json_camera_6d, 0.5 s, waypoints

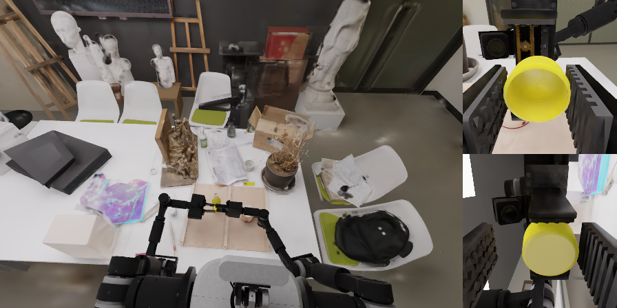R -83 321 1256, -99 -12 -2, -9 62 78, 46. L -106 326 1258, 99 13 2, -9 77 -63, 30. Camera 1410, 3 -63 -78
{"right": {"position": [-0.083, 0.321, 1.256], "rotation": [0.082, -0.777, 0.624, -0.088, 0.618, 0.781], "gripper": 0.046}, "left": {"position": [-0.106, 0.326, 1.258], "rotation": [0.094, -0.621, -0.778, -0.088, 0.773, -0.628], "gripper": 0.030}}

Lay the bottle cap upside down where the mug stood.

{"right": {"position": [0.006, 0.319, 1.242], "rotation": [0.089, -0.774, 0.627, -0.091, 0.621, 0.779], "gripper": 0.080}, "left": {"position": [-0.157, 0.327, 1.307], "rotation": [0.565, -0.483, -0.669, -0.086, 0.771, -0.631], "gripper": 0.020}}
